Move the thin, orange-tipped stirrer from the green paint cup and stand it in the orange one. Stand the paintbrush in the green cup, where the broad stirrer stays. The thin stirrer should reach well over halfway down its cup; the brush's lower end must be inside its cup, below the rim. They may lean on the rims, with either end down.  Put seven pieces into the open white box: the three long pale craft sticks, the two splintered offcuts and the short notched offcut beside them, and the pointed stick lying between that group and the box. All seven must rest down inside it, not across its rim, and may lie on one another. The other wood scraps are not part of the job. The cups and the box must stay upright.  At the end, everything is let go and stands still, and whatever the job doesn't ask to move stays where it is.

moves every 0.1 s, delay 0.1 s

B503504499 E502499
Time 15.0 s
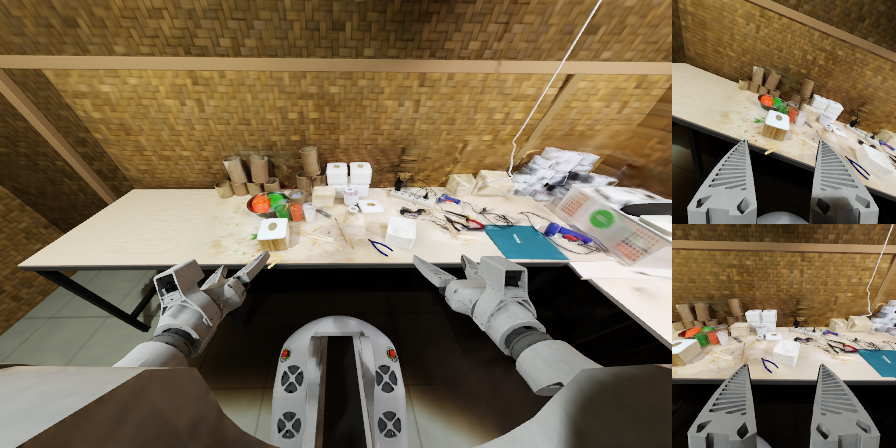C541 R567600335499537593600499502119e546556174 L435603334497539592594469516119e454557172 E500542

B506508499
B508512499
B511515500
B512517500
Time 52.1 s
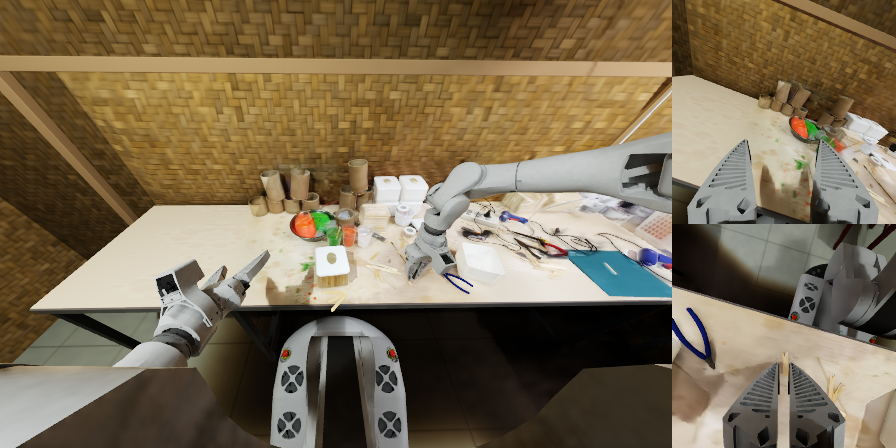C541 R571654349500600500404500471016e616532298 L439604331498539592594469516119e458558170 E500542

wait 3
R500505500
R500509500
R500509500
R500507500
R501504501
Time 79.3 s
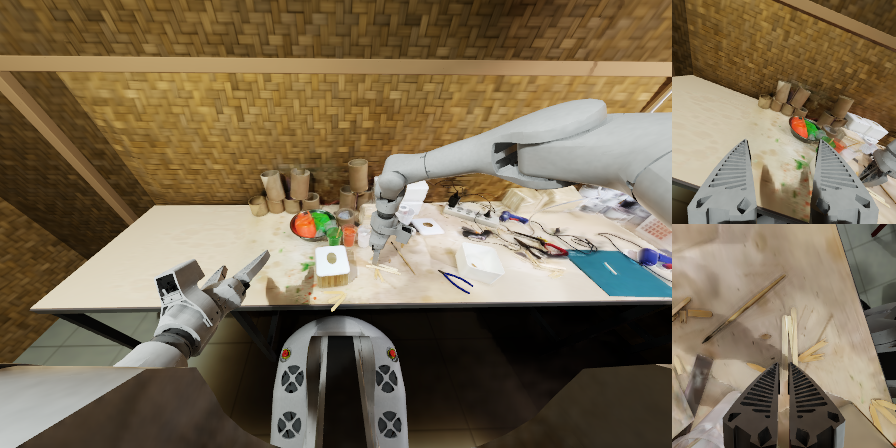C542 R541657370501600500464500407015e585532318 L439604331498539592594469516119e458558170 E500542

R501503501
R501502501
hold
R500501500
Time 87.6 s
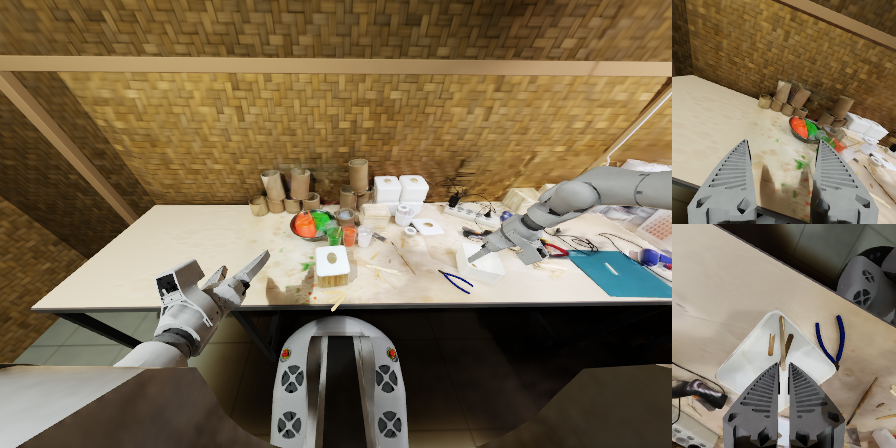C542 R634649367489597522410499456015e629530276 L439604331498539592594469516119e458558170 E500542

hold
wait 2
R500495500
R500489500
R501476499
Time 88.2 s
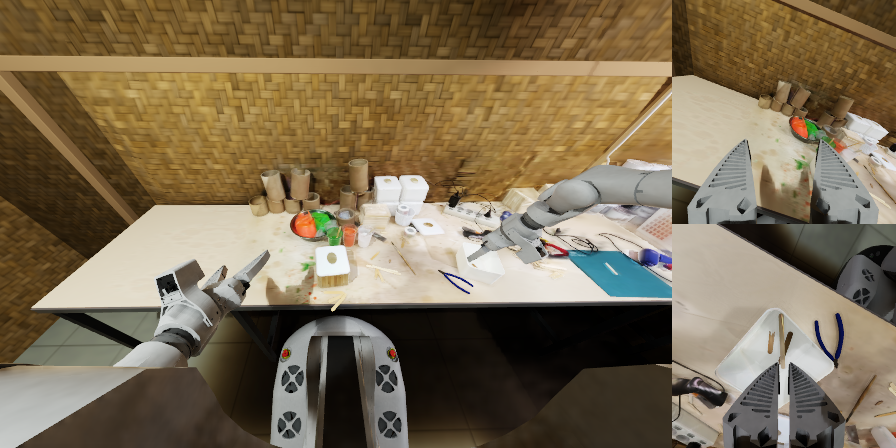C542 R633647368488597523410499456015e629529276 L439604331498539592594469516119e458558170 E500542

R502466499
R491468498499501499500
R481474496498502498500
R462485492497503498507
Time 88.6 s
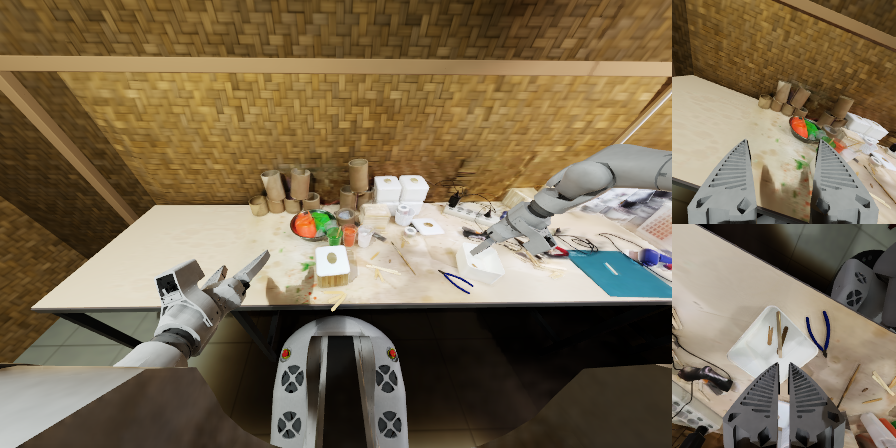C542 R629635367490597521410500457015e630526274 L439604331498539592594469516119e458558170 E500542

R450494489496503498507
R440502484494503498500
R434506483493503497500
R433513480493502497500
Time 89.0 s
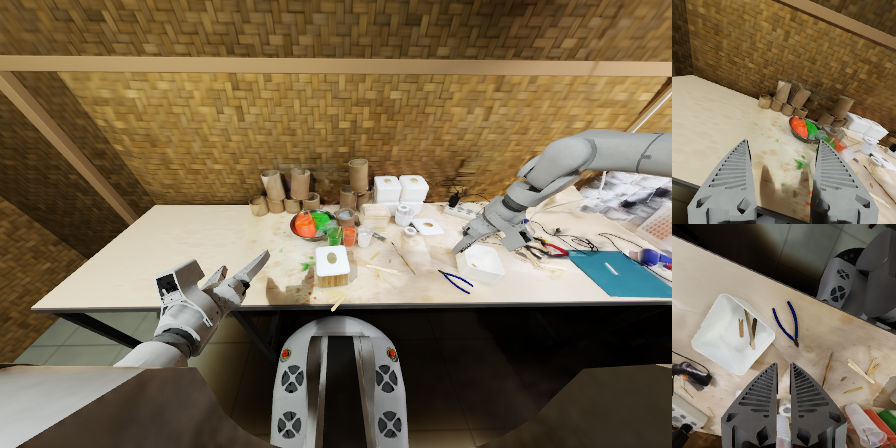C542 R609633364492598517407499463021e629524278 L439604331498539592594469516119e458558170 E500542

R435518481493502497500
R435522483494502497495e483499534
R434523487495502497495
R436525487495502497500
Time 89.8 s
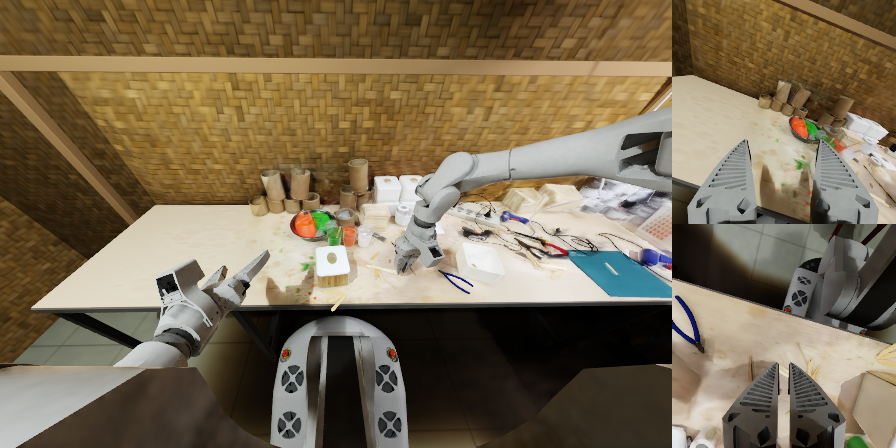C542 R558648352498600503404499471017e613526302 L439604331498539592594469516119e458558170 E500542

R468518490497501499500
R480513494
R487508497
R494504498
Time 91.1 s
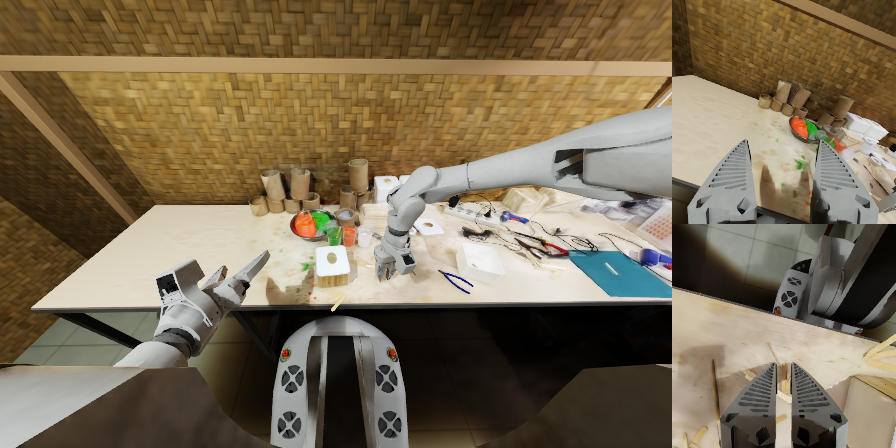C542 R545656349501600499404500474023e603532309 L439604331498539592594469516119e458558170 E500542

R501503501
R501502501
hold
R501501501
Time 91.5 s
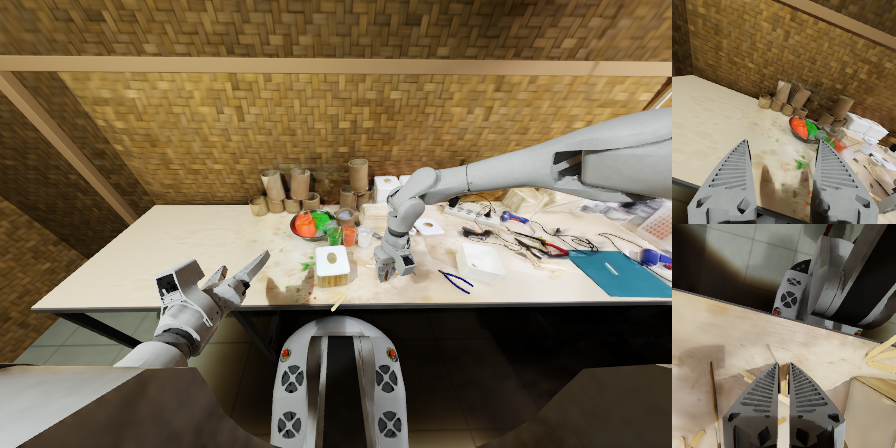C542 R545656349500600499403500474016e603533309 L439604331498539592594469516119e458558170 E500542

R501501502
R501501502
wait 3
R501500500500499500500
hold
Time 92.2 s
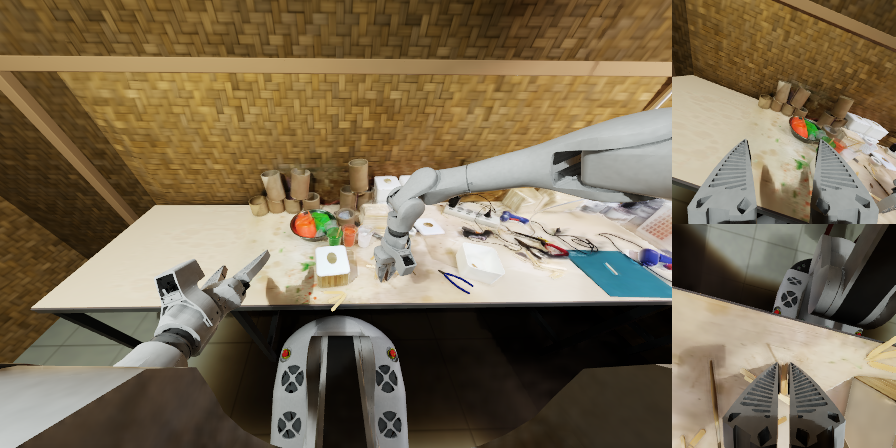C542 R545657349501600499404500473016e603533309 L439604331498539592594469516119e458558170 E500542

R501502499
R500504500
R501504499
R500503499
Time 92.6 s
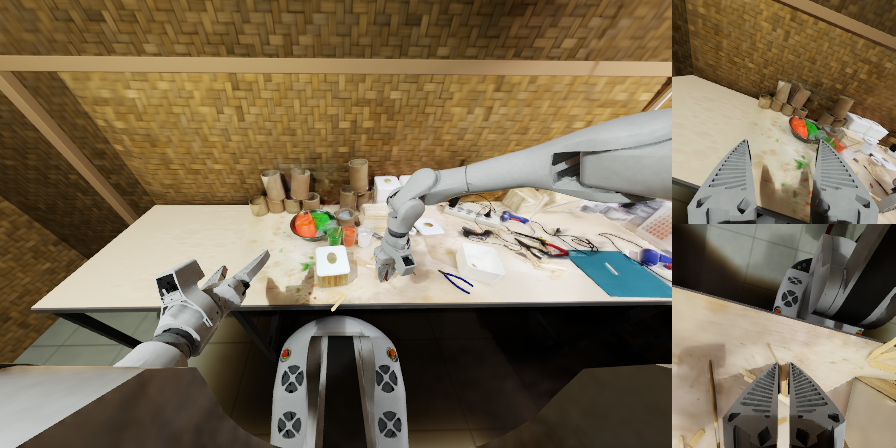C542 R546657349500600499404500473016e603533309 L439604331498539592594469516119e458558170 E500542

R500502500
hold
R501502500
hold
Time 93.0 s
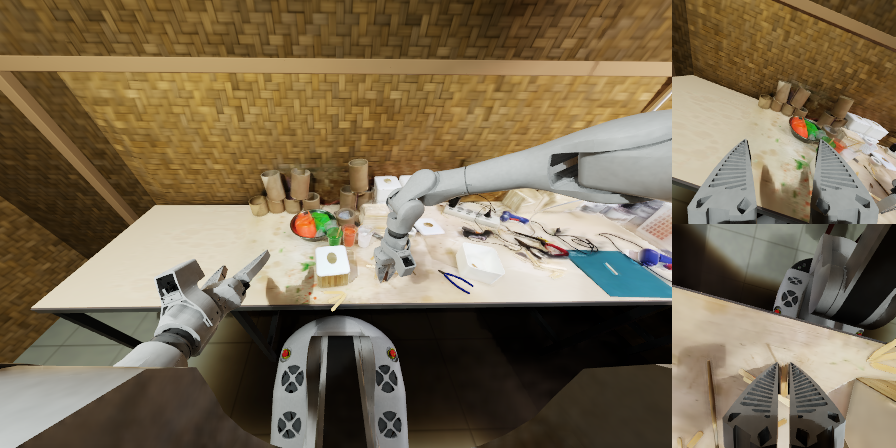C542 R545658349500600499404500473016e603533309 L439604331498539592594469516119e458558170 E500542

hold
R500502500
R500502500501499500493
R501502500501499500493
R500500500
B500500500
hold
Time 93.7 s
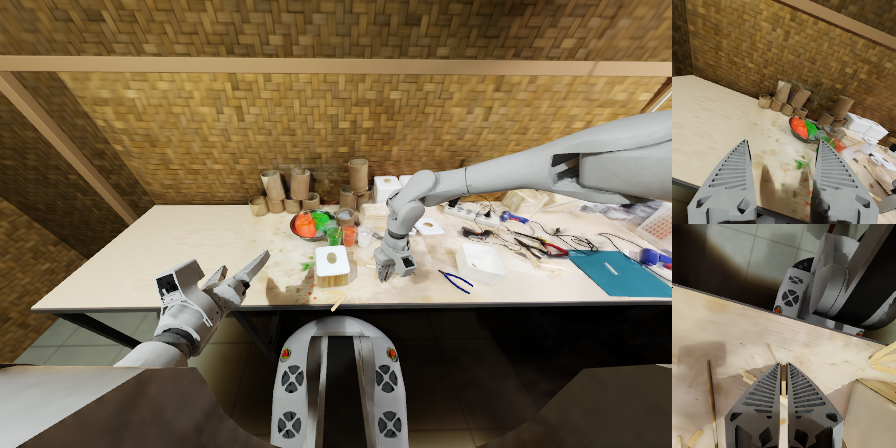C542 R545658349500600500404500472009e603533309 L439604331498539592594469516119e458558170 E500542

hold
R500495500
R500490499
R503481500
R507475502
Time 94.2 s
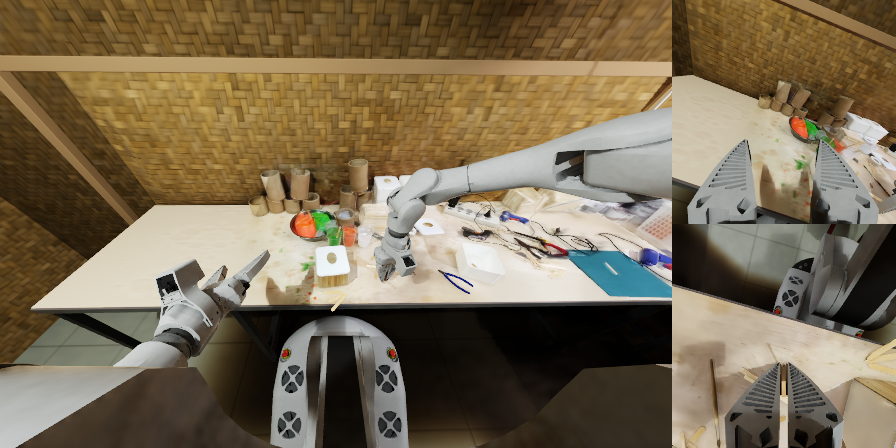C542 R546655349501600500404501472009e604532309 L439604331498539592594469516119e458558170 E500542

R515474503
R521476503
R515486502
R506495500
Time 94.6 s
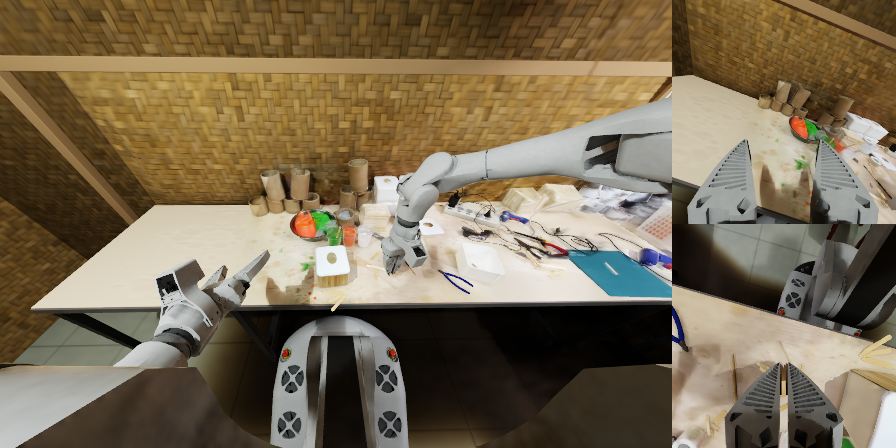C542 R551646351500600501404501472009e608527306 L439604331498539592594469516119e458558170 E500542

R501499498
R501500498
R501500498
R501500497
hold
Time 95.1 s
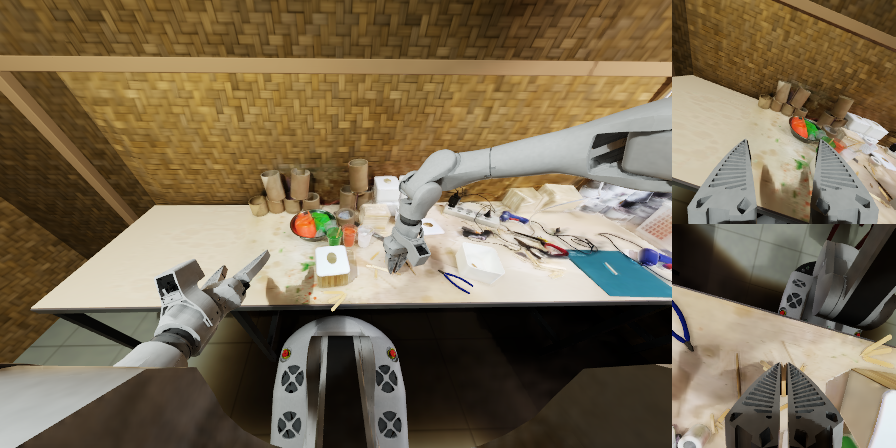C542 R552646351501600500404501472009e609527306 L439604331498539592594469516119e458558170 E500542

hold
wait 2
R506499501499501500500
R511497501
R526491504
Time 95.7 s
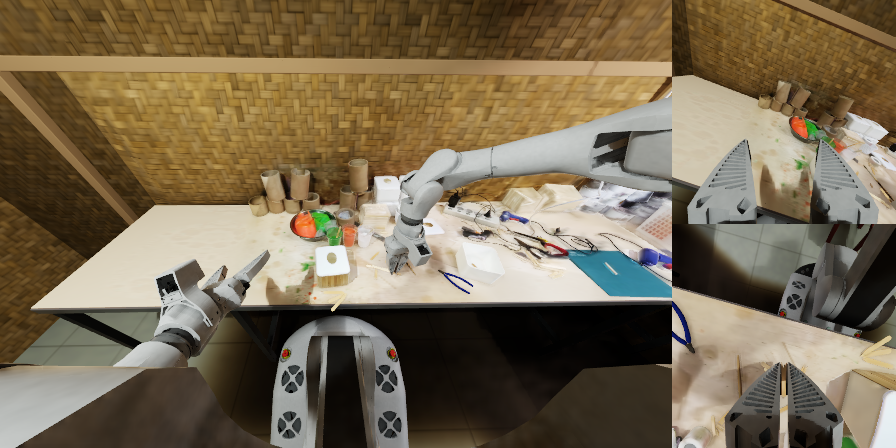C542 R553645350500600499404500472009e610526305 L439604331498539592594469516119e458558170 E500542

R538487506
R555483510
R565480510
R573481511
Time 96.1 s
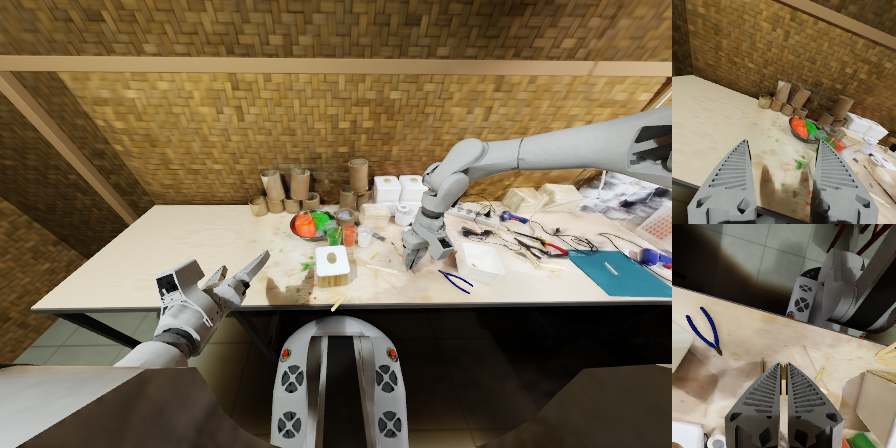C542 R573639352500600498404500472009e616524299 L439604331498539592594469516119e458558170 E500542

R574482512
R576486510
R576490508
R575496506
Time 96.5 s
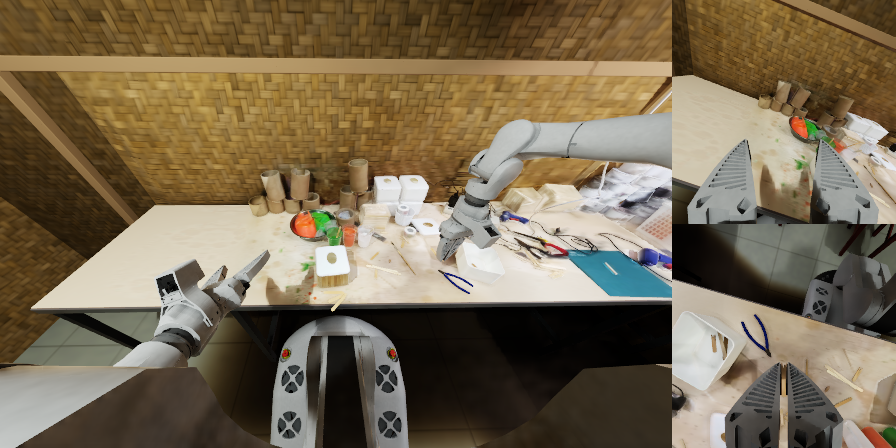C542 R603633357501600500404501472009e622524292 L439604331498539592594469516119e458558170 E500542

R573500505
R569501506
R567501509
R554503513
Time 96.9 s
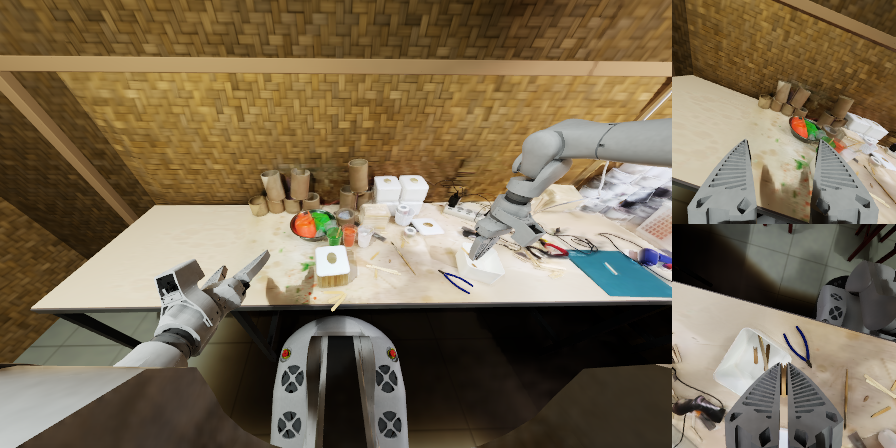C542 R628634358500600498404500473009e623525290 L439604331498539592594469516119e458558170 E500542

R542507513
R527523508
R515537505
R504542501
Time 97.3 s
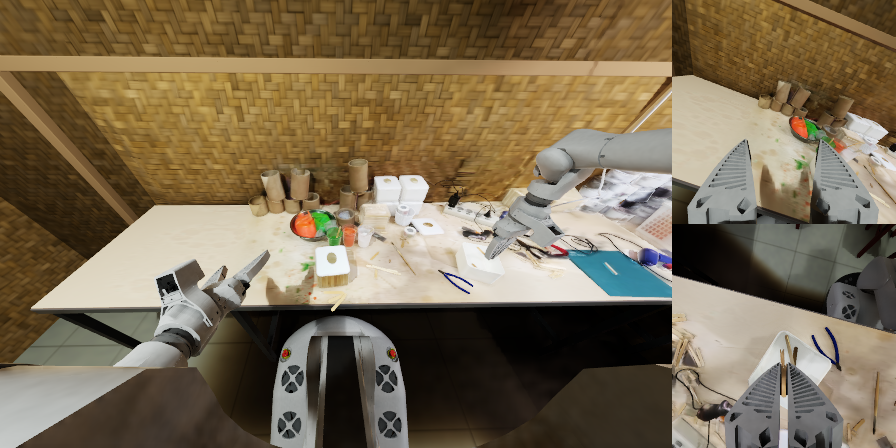C542 R643639361500600499404500474009e621528292 L439604331498539592594469516119e458558170 E500542

R499539501
R499528501
R499518501
R498508503500499500519
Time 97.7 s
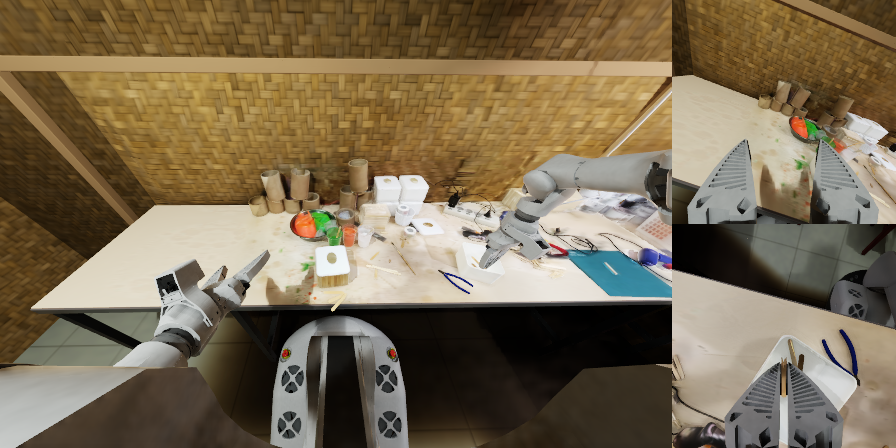C542 R644652360501600499404500473009e619534294 L439604331498539592594469516119e458558170 E500542

R498503504500500500519
R498501504500500500511
R497501503
R497501502
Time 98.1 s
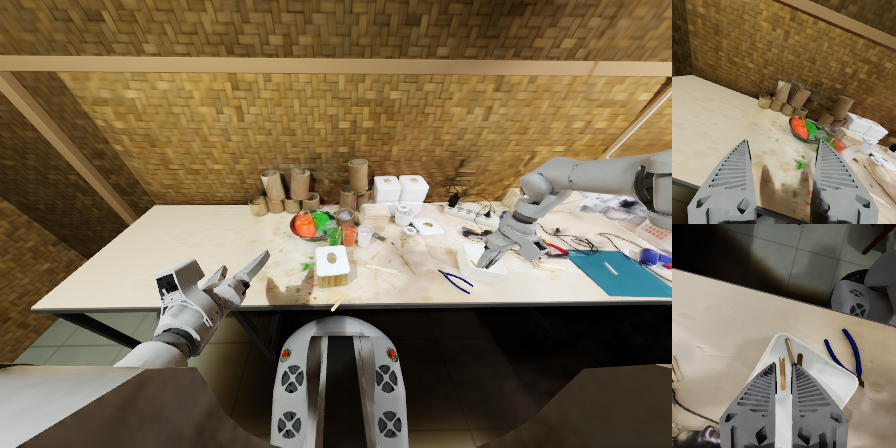C542 R644653361501600498404501474026e618536295 L439604331498539592594469516119e458558170 E500542

R497501502
R498501501
hold
hold
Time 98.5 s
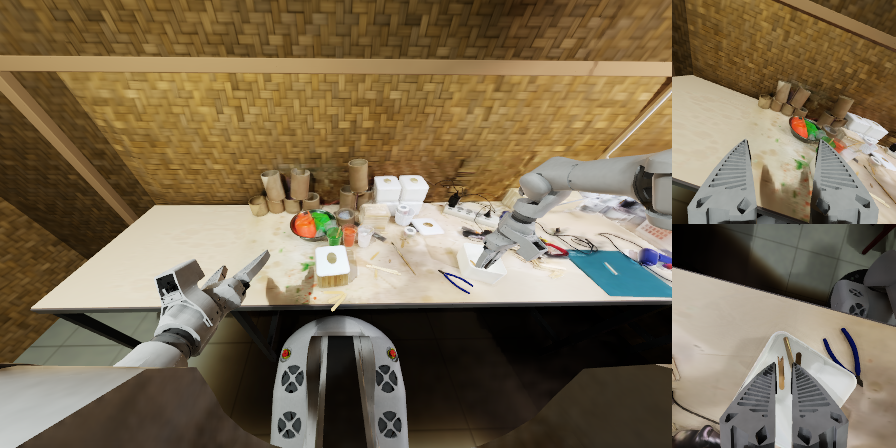C542 R644653361501600498404500473026e618535295 L439604331498539592594469516119e458558170 E500542

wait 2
R500494501
R500488500
R502473500
R505461498
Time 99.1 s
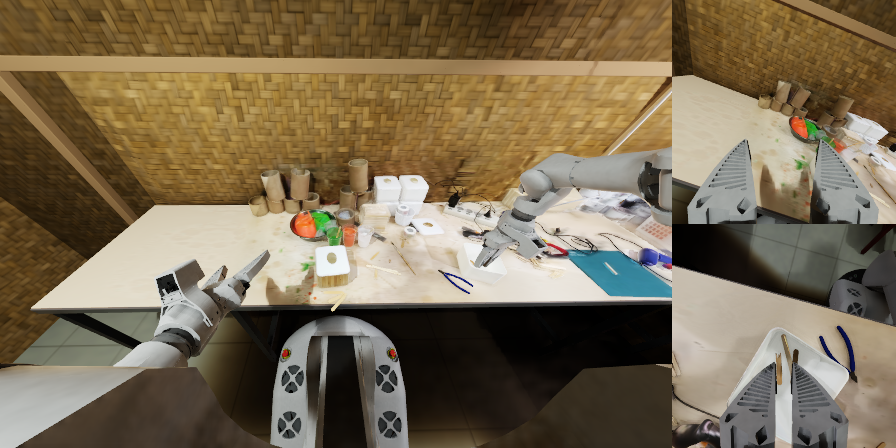C542 R642650362500600499404500473026e618533295 L439604331498539592594469516119e458558170 E500542

R498457500
R492460501501502500500
R476474499501504500500
R461487498500506500500
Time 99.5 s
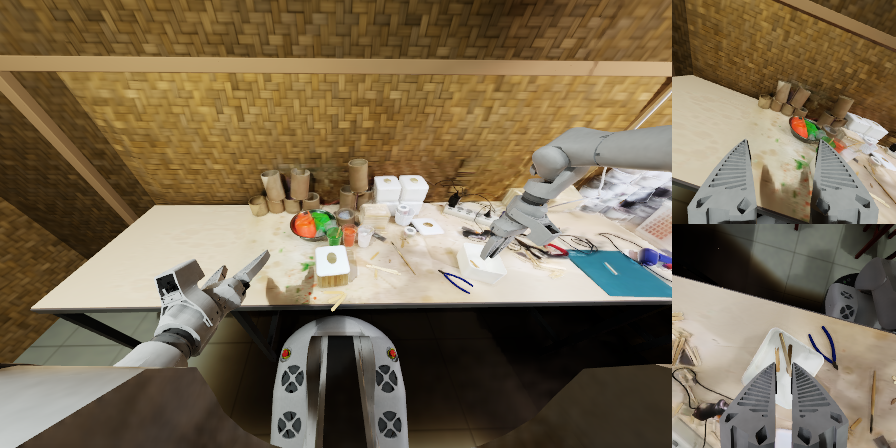C542 R639636362500600499403500475026e621526292 L439604331498539592594469516119e458558170 E500542

R444495495499508500495
R436500492499509499495
R430507487498510499500
R422509487498511499500
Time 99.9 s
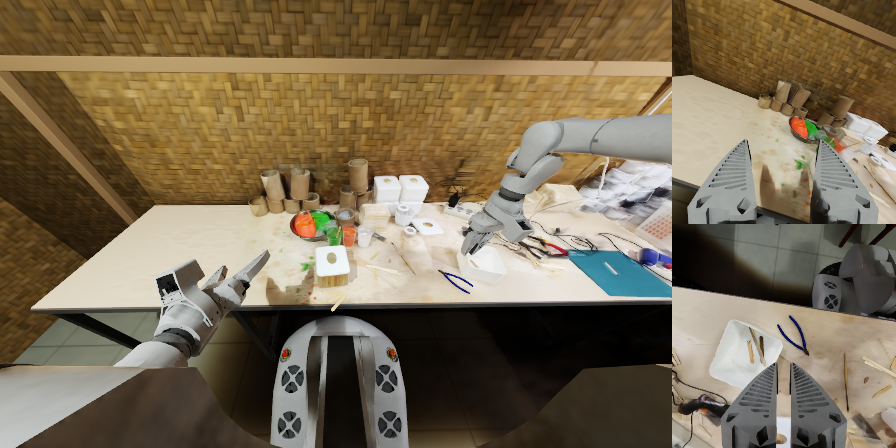C542 R616634361499600500401499486021e621526293 L439604331498539592594469516119e458558170 E500542

R414512490498511499500
R408516491499512499500e493498511
R407519492499512498495
R414521493499511498495
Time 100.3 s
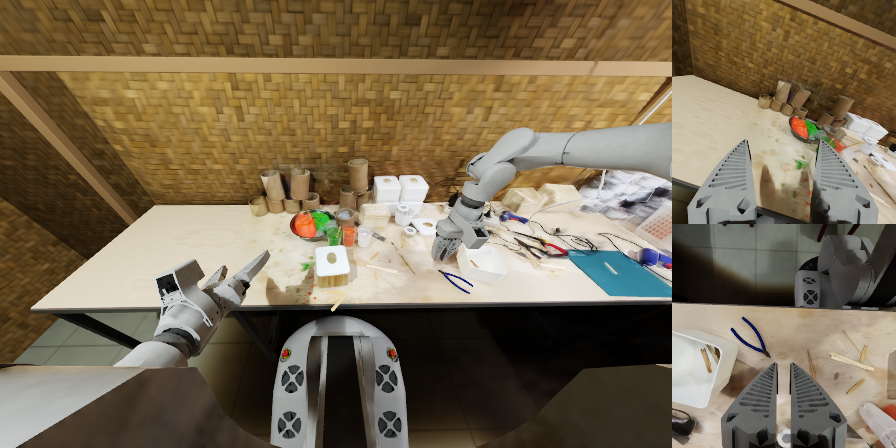C542 R589638359499600499400499498020e619526295 L439604331498539592594469516119e458558170 E500542

R426523495500508499500
R433526496500507499500
R439525495499507500500e476521521
R443522496500506500500e475522519
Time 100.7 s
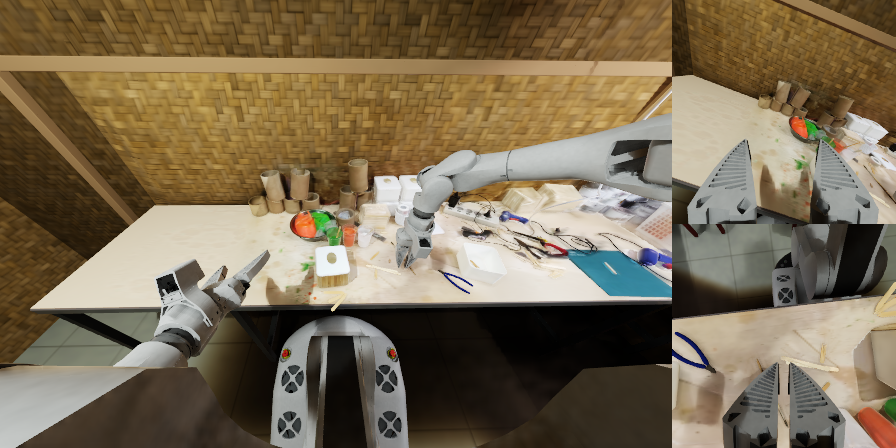C542 R559646358500600499401500511016e612529303 L439604331498539592594469516119e458558170 E500542

R457521493499505499500
R464517495499503500500
R476511499
R485507500500502500500
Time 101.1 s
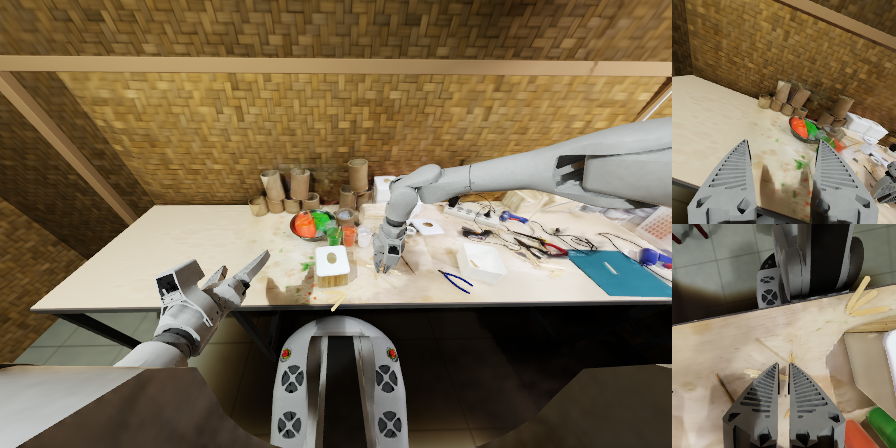C542 R543653356500600498401500517016e604535308 L439604331498539592594469516119e458558170 E500542

R493503501
R498501501
hold
hold
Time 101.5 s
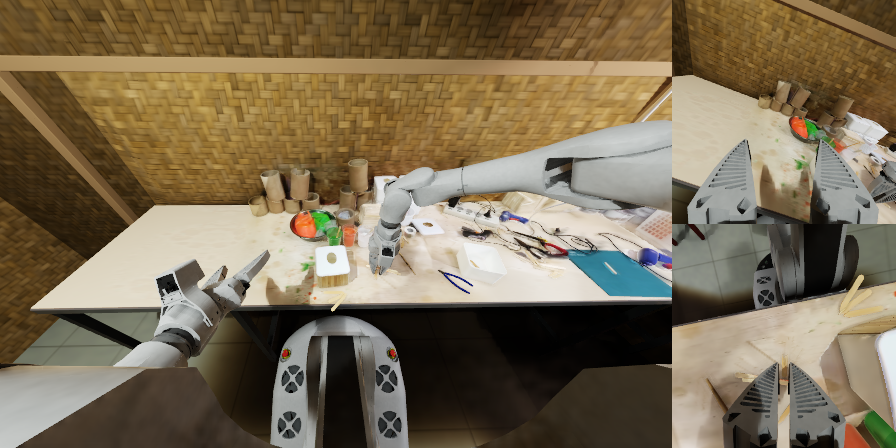C542 R540654356500600498402500518016e602537309 L439604331498539592594469516119e458558170 E500542

R500504502501499499500
R499509502
R500509502
R502508501
R503505501
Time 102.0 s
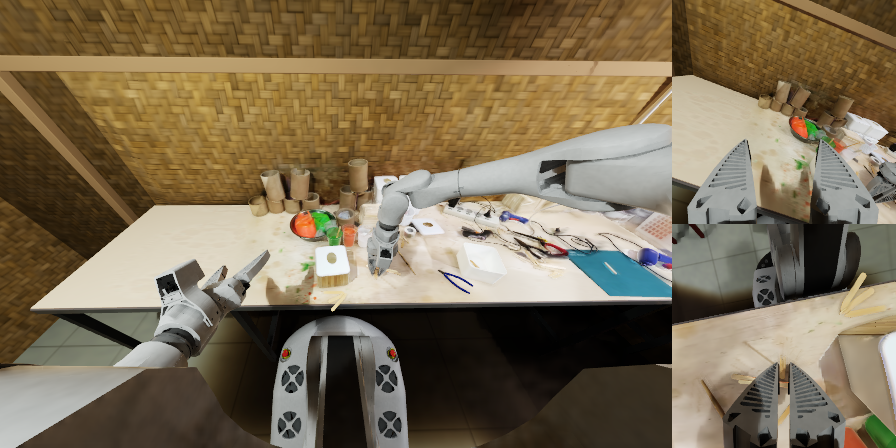C542 R539656356500600499402500517016e601538310 L439604331498539592594469516119e458558170 E500542

R503505501
R502504502
R503504501e499495502
R503503501e500494502
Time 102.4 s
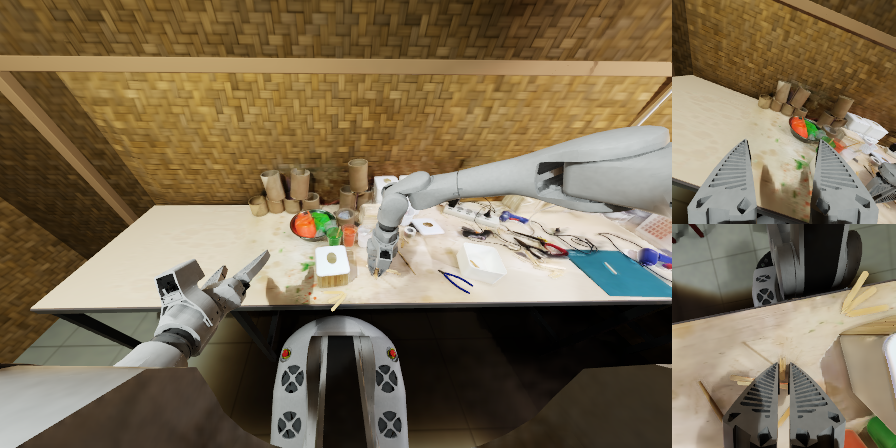C542 R539658356500600499402500517016e600538310 L439604331498539592594469516119e458558170 E500542

R502501503
R502502502
R502502502
R503502502501500500493
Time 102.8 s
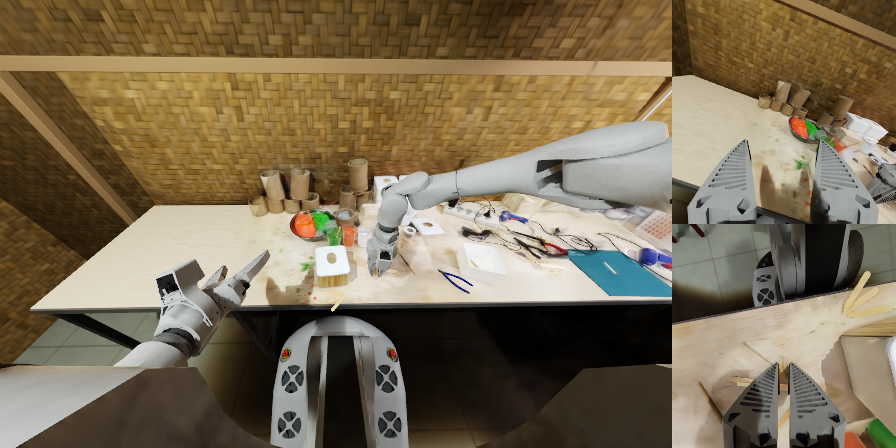C542 R539658355500600499401500517016e600537310 L439604331498539592594469516119e458558170 E500542

R503502502501500500493
R502502502501500500495
R503501504
R503501503
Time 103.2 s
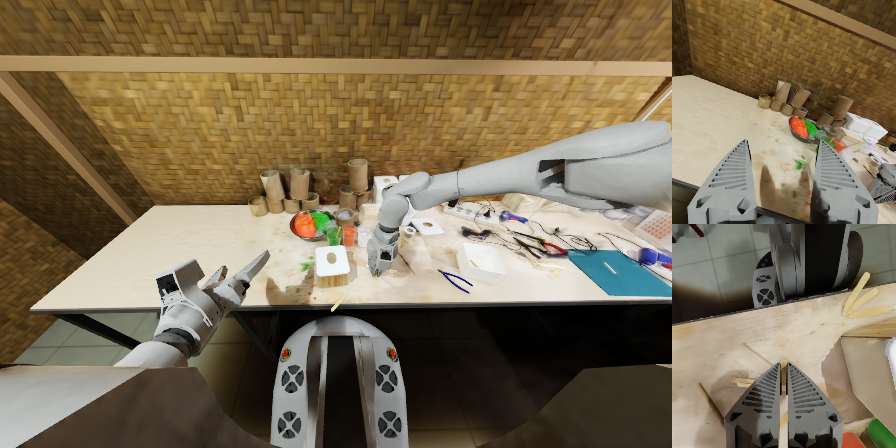C542 R539658355500600499401500517009e601537310 L439604331498539592594469516119e458558170 E500542

R503500502
R503500502
R503501502
R503495503
R503489503
R506480502
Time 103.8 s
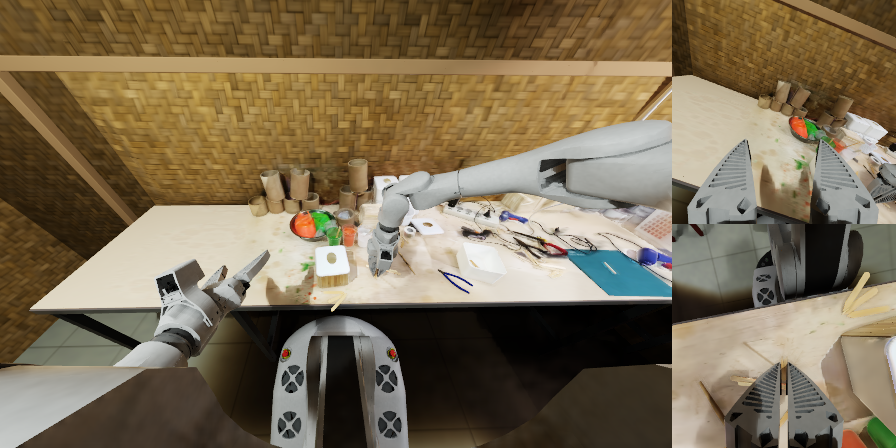C542 R540657356500600500401500517009e601536310 L439604331498539592594469516119e458558170 E500542

R508475501
R515474502
R521476503
R515485502
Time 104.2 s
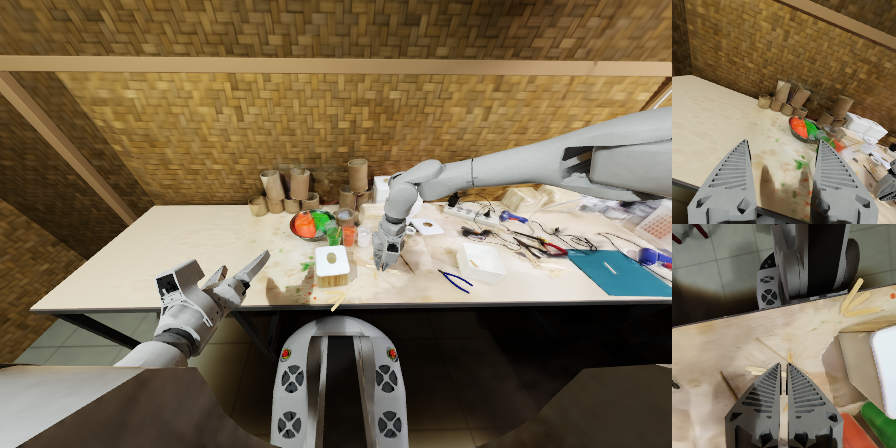C542 R544648356500600500401500517009e605532308 L439604331498539592594469516119e458558170 E500542

R506494500e502492500
R501500498e499494502
hold
hold
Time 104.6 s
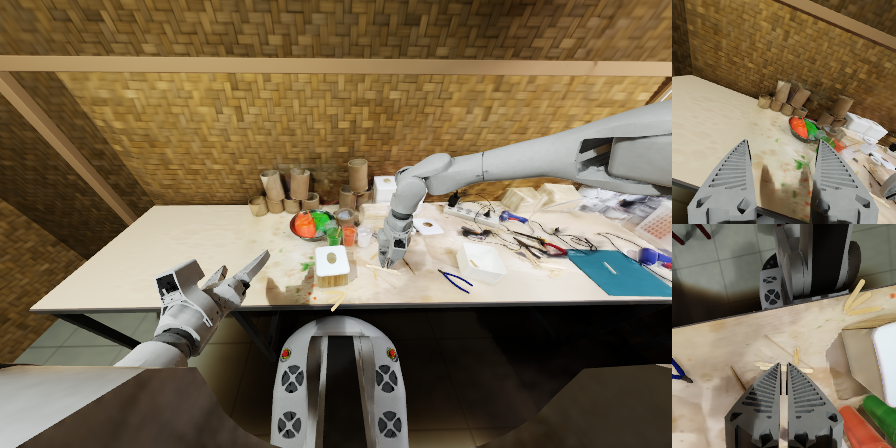C542 R547645357500600500401500517009e607529307 L439604331498539592594469516119e458558170 E500542

hold
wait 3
R496504500
R493509499
R487518498499501500508
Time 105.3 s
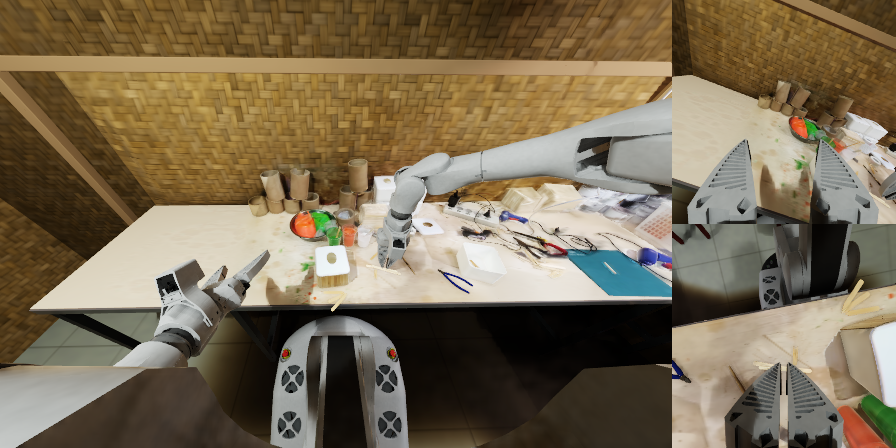C542 R546646357500600500401500517009e606529308 L439604331498539592594469516119e458558170 E500542

R483524498499501499508
R485520498500500500505
R488513498
R495506501
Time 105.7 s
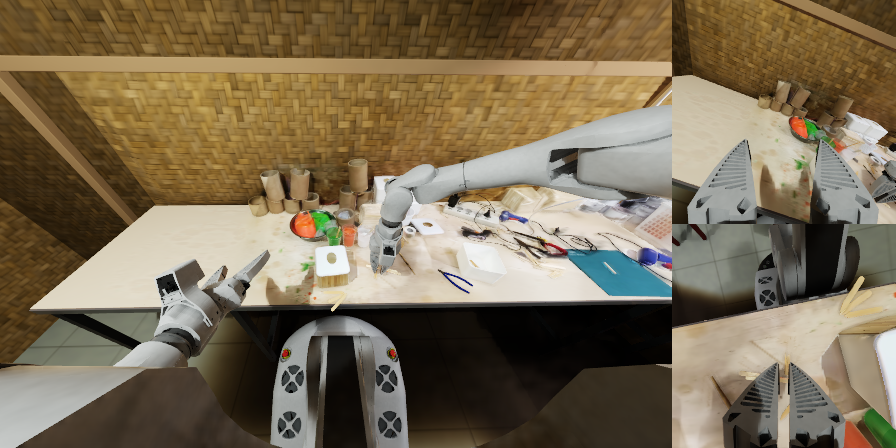C542 R541653355500600499402500518016e602532310 L439604331498539592594469516119e458558170 E500542

R498502502
R499500504
R499500504
R499500503
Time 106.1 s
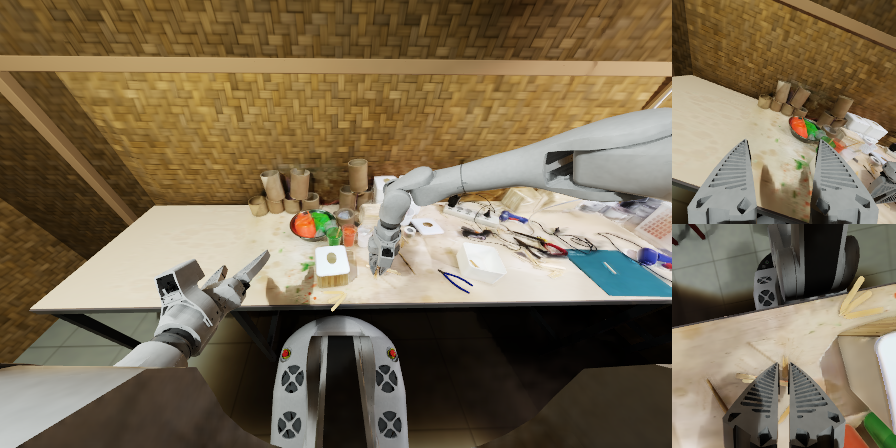C542 R540654355500600499402500518016e601533310 L439604331498539592594469516119e458558170 E500542

R499500502
hold
hold
hold
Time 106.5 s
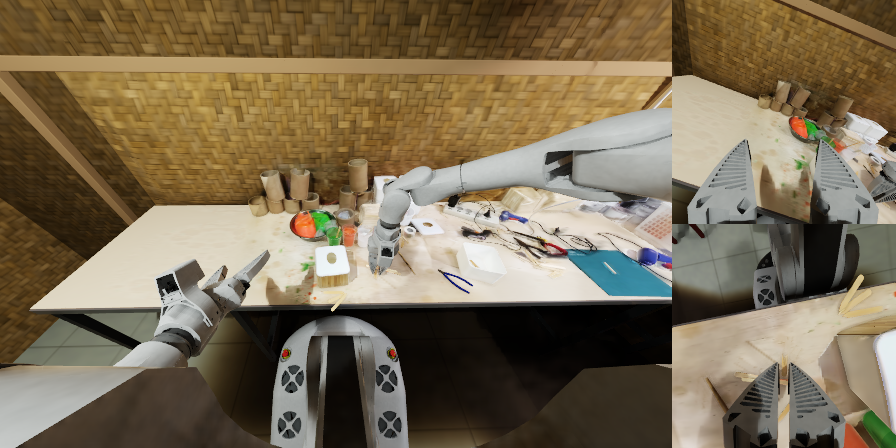C542 R540654356500600500402500518016e601533311 L439604331498539592594469516119e458558170 E500542

hold
R500502501500500499509
R500504501499500499509
R501505501499500500505
R500504499
R499504498500500500493
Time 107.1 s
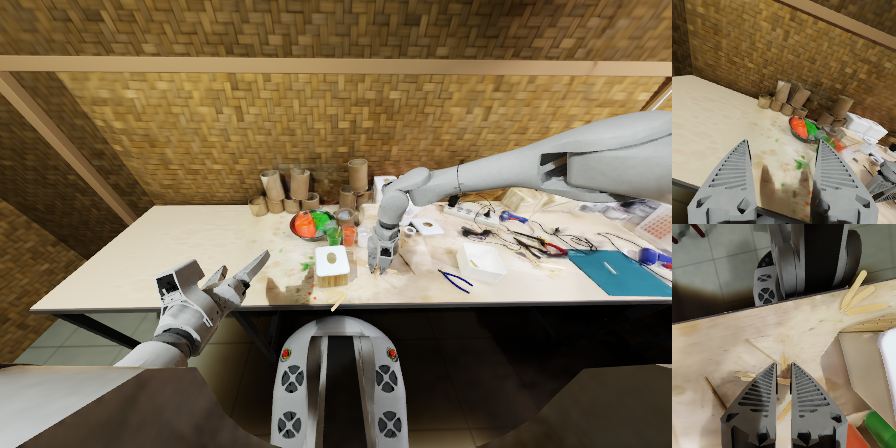C542 R540655356501600499402501518024e600534311 L439604331498539592594469516119e458558170 E500542

R500504498500499500493
R500503499
R501502498
R501502498
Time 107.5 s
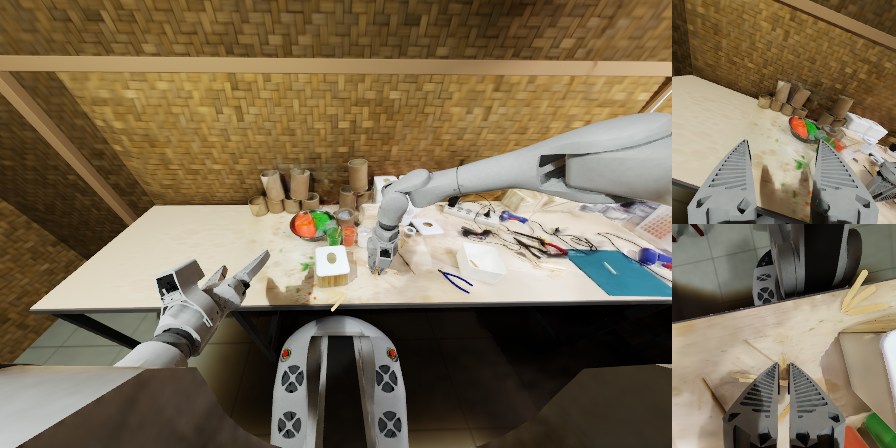C542 R539656357500600500402500517016e600535311 L439604331498539592594469516119e458558170 E500542

R501501498
R501501498
R501501498
R501501499
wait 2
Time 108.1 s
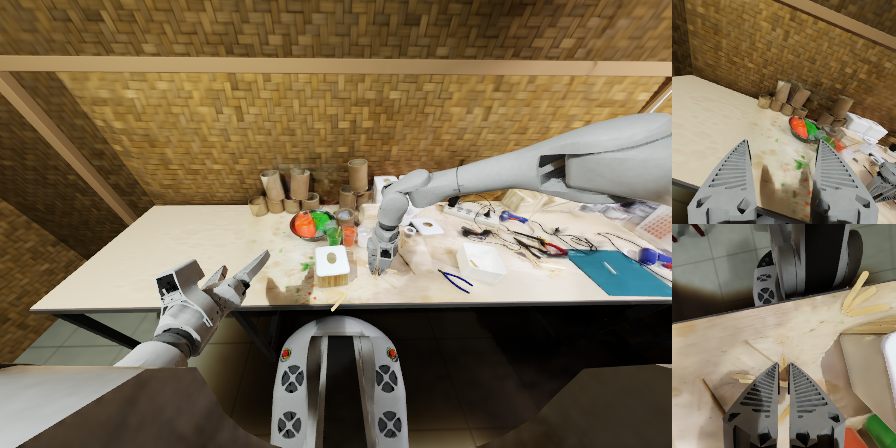C542 R540656356500600499401500517016e600535311 L439604331498539592594469516119e458558170 E500542

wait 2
R499500499
R499501499500501500500
R499502500
R500504500
R500504500
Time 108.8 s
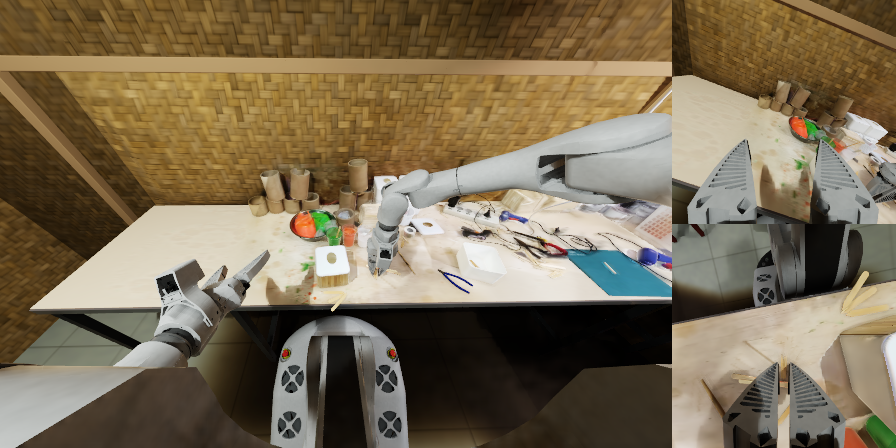C542 R539657356500600499401500517016e600535311 L439604331498539592594469516119e458558170 E500542

R500503500
R500502501
R500502501
R501502501
R501502501
R501502501
R500502501
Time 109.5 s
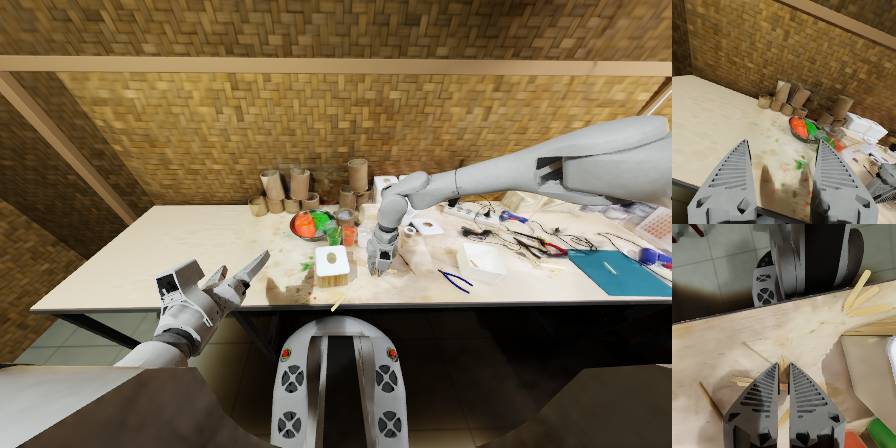C542 R539658356500600499402501518016e600535311 L439604331498539592594469516119e458558170 E500542

R500502501
R500502501
R501502501
R501502500
R501502500
R501501500
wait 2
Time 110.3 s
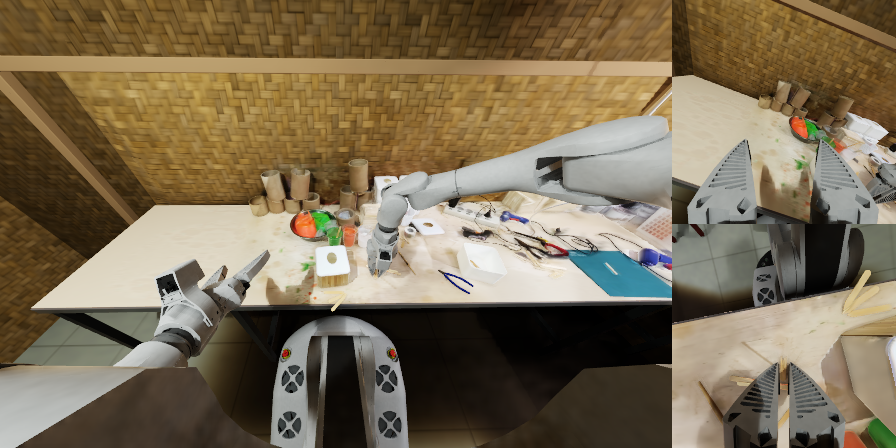C541 R539658356500600499402501518015e600535311 L439604331498539592594469516119e458558170 E500542

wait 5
R500501500500500500494
R500501500500500500494
hold
hold
hold
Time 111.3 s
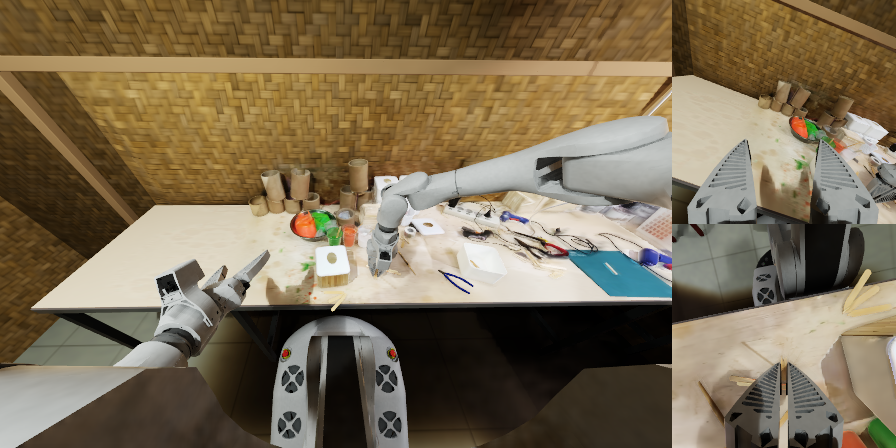C541 R539658356501600499402501518009e600535311 L439604331498539592594469516119e458558170 E500542

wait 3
R500494500
R500489500
R504480501
R507474501
R514472502
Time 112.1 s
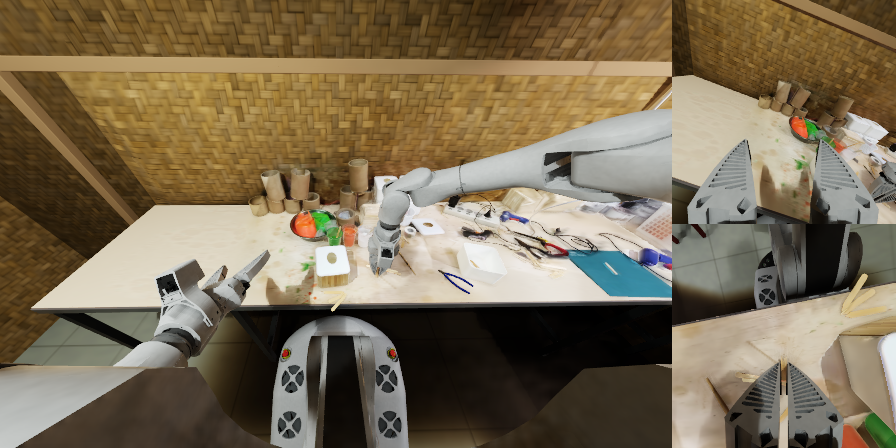C542 R541654355501600500402501518009e602533310 L439604331498539592594469516119e458558170 E500542

R519474503
R513484502
R504493500
R500498498
